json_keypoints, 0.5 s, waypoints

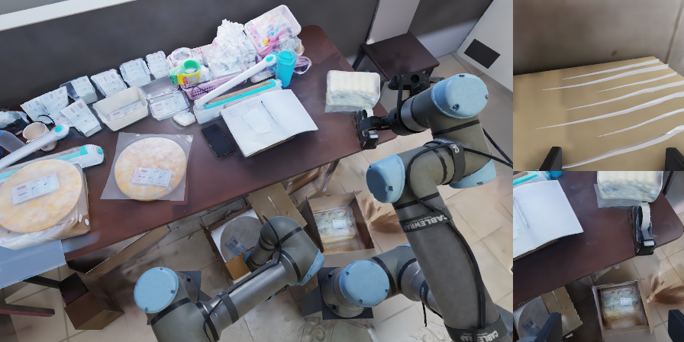R 371 -338 416, 46 0 -89, 0 -100 0, 87. L 184 -22 -555, 27 44 -86, -44 85 29, 87. Camera -105 16 1074, 47 -1 -88, -3 -100 0
{"right": {"points": [315.8, -337.4, 523.0, 370.7, -283.9, 416.2, 370.5, -391.4, 416.3]}, "left": {"points": [151.7, -74.5, -452.4, 160.2, 23.6, -539.6, 207.9, -67.4, -571.0]}}

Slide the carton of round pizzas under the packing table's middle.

{"right": {"points": [315.8, -337.5, 523.0, 370.7, -284.0, 416.2, 370.5, -391.5, 416.4]}, "left": {"points": [162.2, -66.8, -446.6, 173.0, 29.0, -535.9, 221.3, -62.7, -563.9]}}
